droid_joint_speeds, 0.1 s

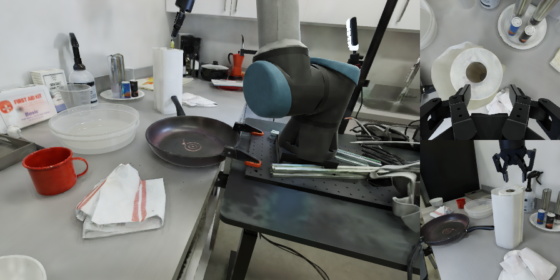R joints -234 -66 78 -105 -71 -78, 569 -416 340, 30 14 -94, 42 -91 0, 56. Camera 164 557 351, 17 -87 -46, -97 -24 9

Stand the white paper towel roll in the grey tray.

[0.02, 0.04, 0.01, -0.05, 0.00, 0.02, 0.34]
